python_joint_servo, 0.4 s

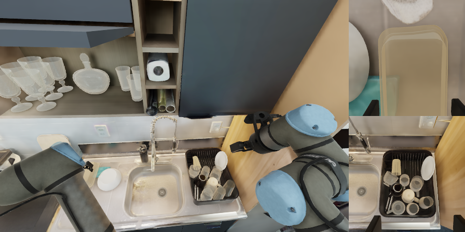R joints -73 -55 -112 -79 82 14, 374 -325 719, 44 -3 -90, 1 -100 4, 88. L joints -49 -144 -81 -52 80 -139, 639 571 183, 0 -20 -98, 0 98 -20, 88. Camera 43 12 1183, 77 -10 -63, -9 -99 4
right.servo_j([-1.266, -0.961, -1.955, -1.383, 1.433, 0.249])
right.gripper.move(0.088)
left.servo_j([-0.864, -2.516, -1.408, -0.912, 1.397, -2.433])
left.gripper.move(0.088)

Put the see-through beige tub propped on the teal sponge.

left.servo_j([-0.825, -2.341, -1.523, -0.910, 1.344, -2.387])
